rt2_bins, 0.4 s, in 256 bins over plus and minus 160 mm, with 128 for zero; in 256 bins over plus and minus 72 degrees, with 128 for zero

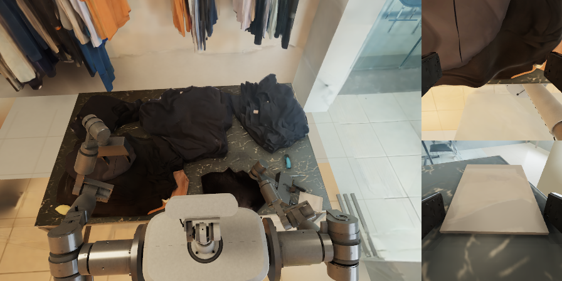R 362 -525 15, -31 -86 -41, -94 34 0, 94. L 485 414 311, 3 -2 -100, 0 -100 2, 94. Camera -156 -21 1387, 56 -1 -83, -5 -100 -2

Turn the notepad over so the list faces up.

0 128 128 128 128 128 128 41 128 128 128 128 128 128 1
